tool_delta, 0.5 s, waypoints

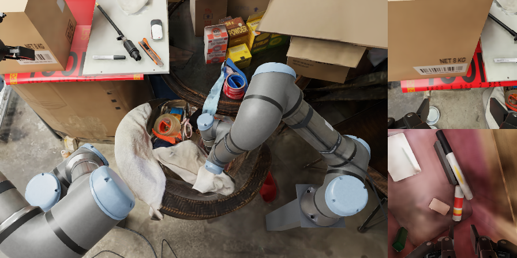R 104 1364 428, 22 94 -25, 71 -33 -63, 28. L -544 699 550, 1 88 48, 100 1 -2, 88. Camera 1137, -1 92 40, 100 1 0

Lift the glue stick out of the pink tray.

R500494512501499505499
